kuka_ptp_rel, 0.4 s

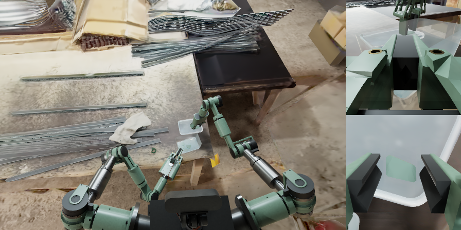R joints 155 -96 -83 -45 3 97 -6, 617 -140 27, 14 7 -99, 39 -92 0, 37. L joints 24 92 49 -99 27 104 -139, 415 -3 79, 85 -51 -12, -51 -86 1, 0. Camera -117 48 1321, 55 -1 -84, -6 -100 -2

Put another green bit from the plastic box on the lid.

R: PTP_REL {A1 0.81, A2 -0.13, A3 -0.01, A4 -2.34, A5 -0.04, A6 3.31, A7 0.31}
R: GRIP(42.5)
L: PTP_REL {A1 0.01, A2 0.03, A3 0.01, A4 0.06, A5 -0.01, A6 -0.02, A7 -0.02}
